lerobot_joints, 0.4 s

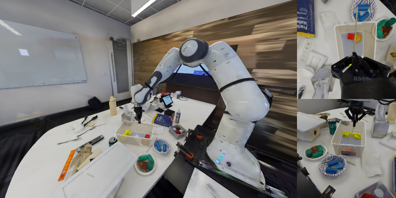R joints -5 38 15 -110 -15 139 -8, 585 96 173, -10 -3 -99, -45 89 2, 3. Camera 81 547 649, 63 -70 -34, -74 -68 3
{"j1.pos": -5.0, "j2.pos": 37.9, "j3.pos": 14.9, "j4.pos": -109.6, "j5.pos": -15.5, "j6.pos": 139.5, "j7.pos": -8.0, "grip.pos": 3}

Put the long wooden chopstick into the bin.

{"j1.pos": 0.1, "j2.pos": 50.3, "j3.pos": 13.9, "j4.pos": -92.5, "j5.pos": -18.5, "j6.pos": 134.4, "j7.pos": -10.5, "grip.pos": 0}
